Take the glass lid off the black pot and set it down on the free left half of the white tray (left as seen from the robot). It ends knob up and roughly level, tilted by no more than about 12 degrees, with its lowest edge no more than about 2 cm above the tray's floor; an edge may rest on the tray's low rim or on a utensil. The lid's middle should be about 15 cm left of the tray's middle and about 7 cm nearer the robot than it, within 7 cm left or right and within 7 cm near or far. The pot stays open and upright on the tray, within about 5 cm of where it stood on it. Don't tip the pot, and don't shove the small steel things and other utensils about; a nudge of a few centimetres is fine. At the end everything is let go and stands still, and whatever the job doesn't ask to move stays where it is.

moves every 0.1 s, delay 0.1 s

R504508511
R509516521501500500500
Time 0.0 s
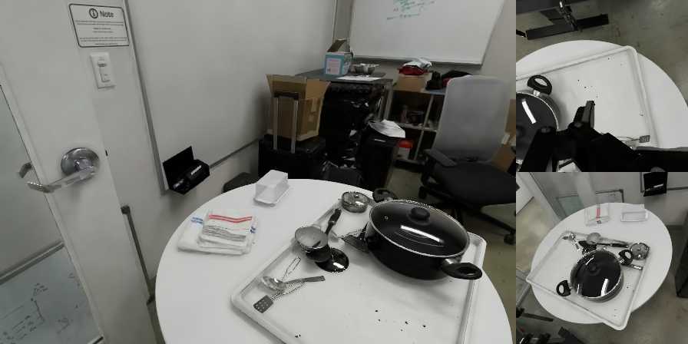C528 R578522326506598482418495443087e679431285

R513523532502500501500
R516528540503499501500
R517530544504499501500
R514524535503499501500
R513524534503498501500
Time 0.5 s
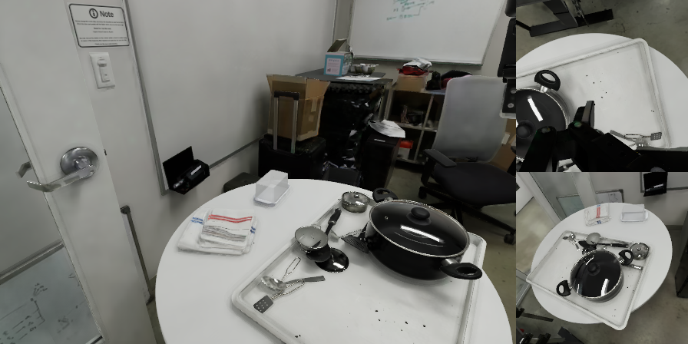C528 R582530336506598482417495444087e677431287

R514524535504498501500
R515527540504498501500
R513522533504498501500
R514524534504498501500
R514525536504498501500
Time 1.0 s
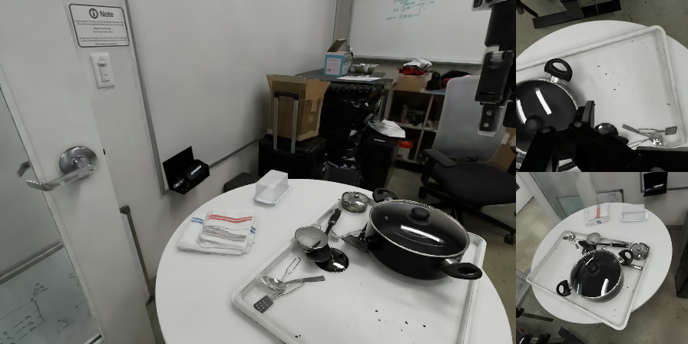C528 R587539347505599484417495444087e675431291

R516528539504498501500
R513523533503499501500
R514525534503499501500
R514526536504498500500
R515529539504498500500
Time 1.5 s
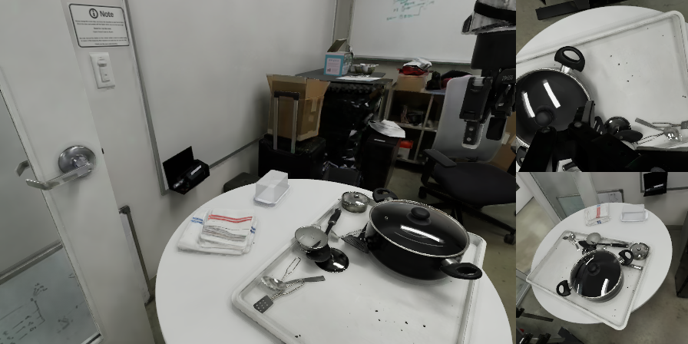C528 R592548358503599487417495444087e671431296

R513524532504498500500
R513526533503498501500
R513527535504498501500
R515529538504498501500
R514525532503498500500
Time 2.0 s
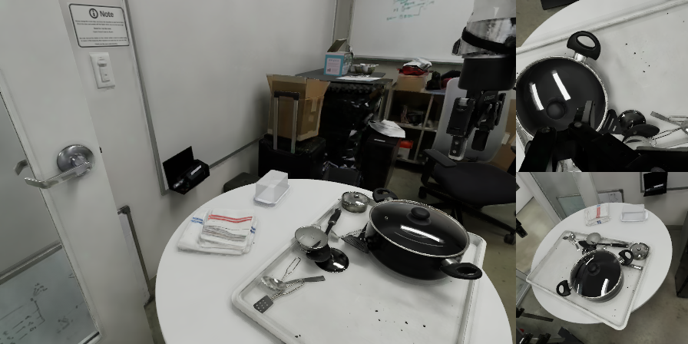C528 R596557369503599489417496444087e667433302

R514526532503498500500
R513528534504498500500
R513530538504498501500
R511525533503498500500
R511527534503498500500
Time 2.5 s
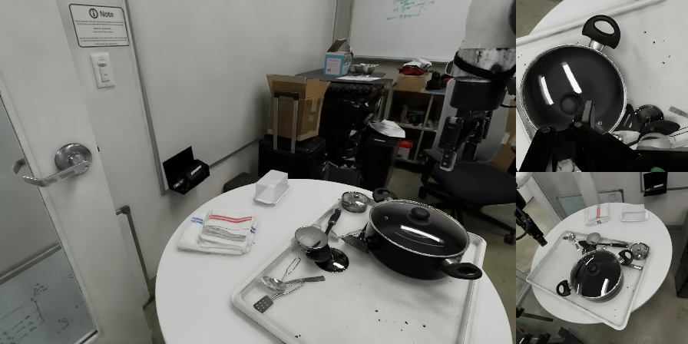C528 R601568379502600492417497444087e663435310

R510528537504498500500
R511531540504498501500
R509526534503498500500
R509529534503498500500
R508531535503498500500
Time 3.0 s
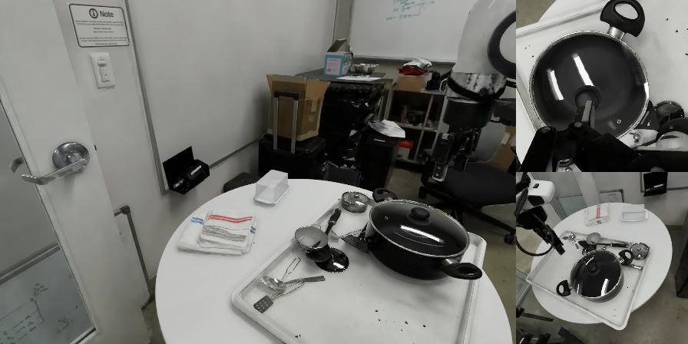C528 R605577387501600494417498444087e659438317

R509535538504498501500
R508530533503498500500
R507531530503498500500
R505530527503498500500
R504528526503497501500
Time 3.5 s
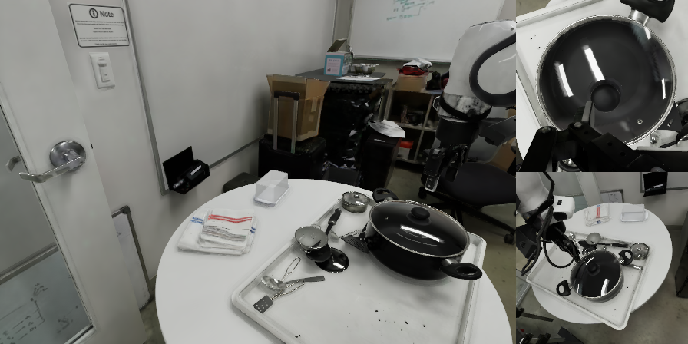C528 R609590397501600496417499445087e654445327

R504525524503498501500
R504521521503498501500
R502517518502498501500
R500514515
R499512513
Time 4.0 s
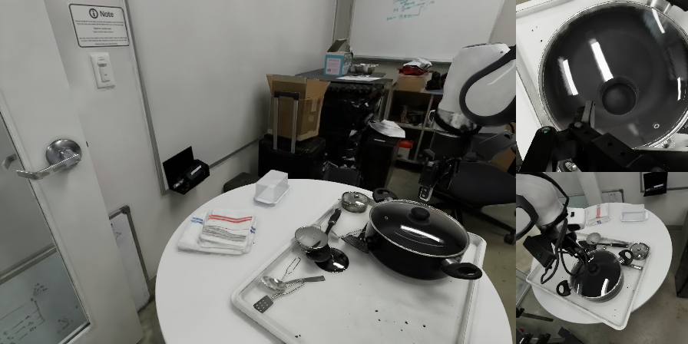C528 R611599401501600498417499444087e651450334

R499510512
R499510511
R499510511
R499509511502499501500
R499506510
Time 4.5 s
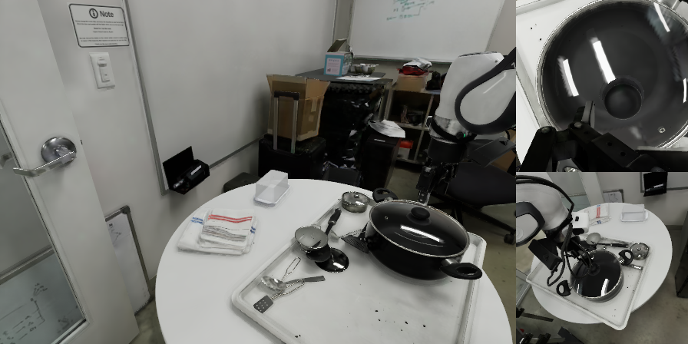C528 R611602402501600498417500444087e650452336

R499503509
R499501509
R499500509
R499499509
R500500507
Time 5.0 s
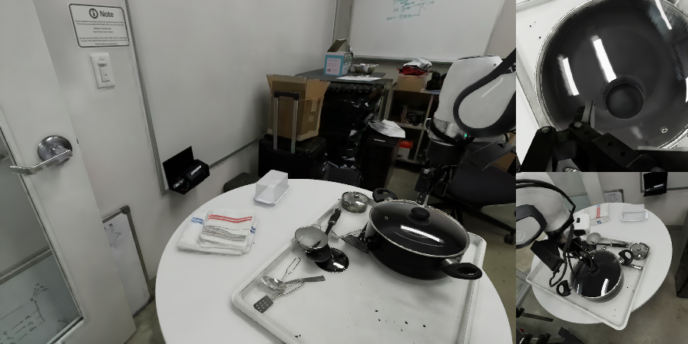C528 R611604403501600499417500444087e649453337

R500501505
R500501502
hold
hold
R499500499
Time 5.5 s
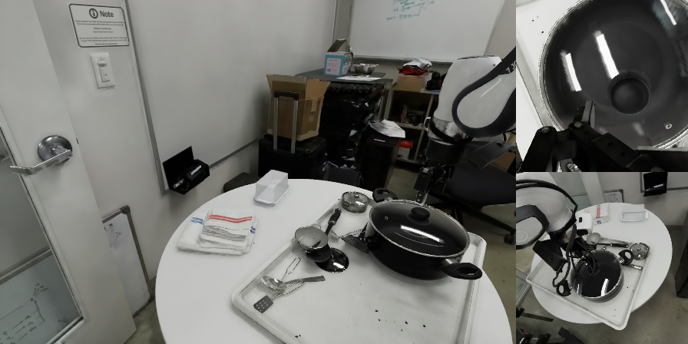C528 R611604405500600499418500443087e650454338

R499499499
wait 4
R501509502
R501517505
R501518505
R500521505
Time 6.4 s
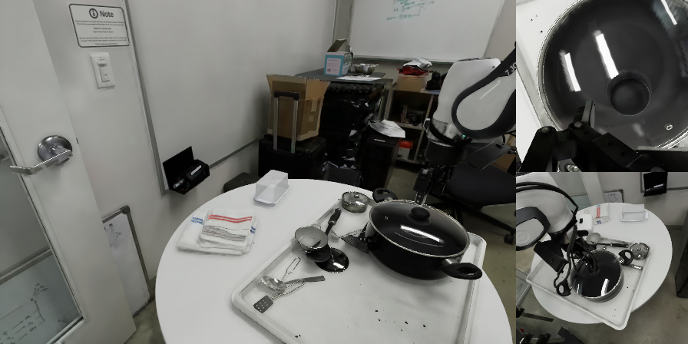C528 R611605405500600500418500443087e649455339

R499521504
R499519503
R499517503
R499514503
R499512503
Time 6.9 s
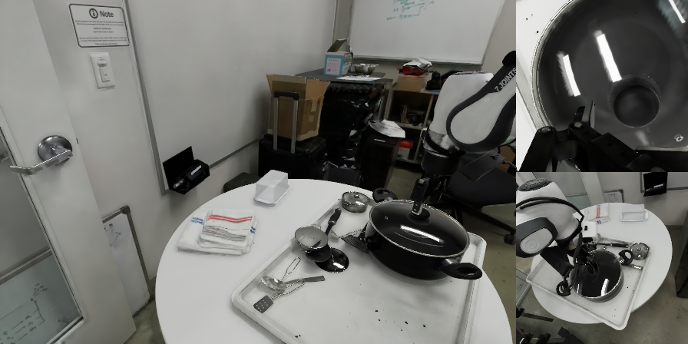C528 R611612406500600499418500443087e648459342

R499511502
R499511502
R499510501
R499507501
R500504501
